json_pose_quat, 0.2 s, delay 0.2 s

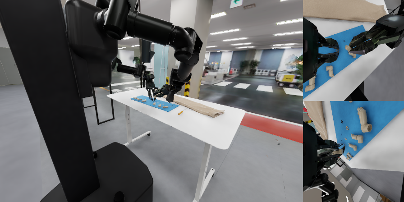R 414 -50 81, -5 87 -49, -70 32 64, 15. L 433 -7 22, -14 -48 -87, -89 44 -10, 13. Camera -281 -703 361, 66 67 -33, 71 -70 0
{"right": {"position": [0.414, -0.050, 0.081], "rotation": [0.171, -0.339, 0.794, 0.475], "gripper": 0.015}, "left": {"position": [0.433, -0.007, 0.022], "rotation": [0.189, 0.502, -0.826, 0.175], "gripper": 0.013}}

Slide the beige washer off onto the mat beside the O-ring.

{"right": {"position": [0.409, -0.053, 0.083], "rotation": [0.121, -0.286, 0.841, 0.443], "gripper": 0.000}, "left": {"position": [0.433, -0.006, 0.032], "gripper": 0.028}}
